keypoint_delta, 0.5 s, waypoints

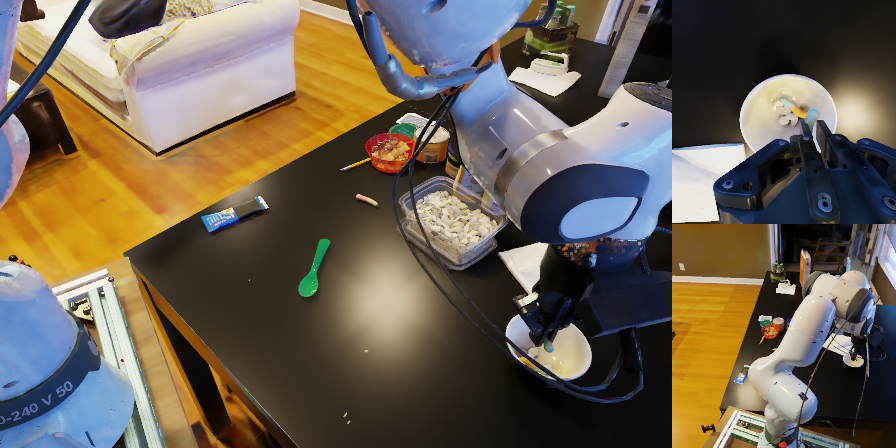R 274 521 356, -2 100 -1, -97 -2 -24, 12. Camera 623, -1 67 75, 100 1 0

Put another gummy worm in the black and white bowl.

R515554505493499498516500502
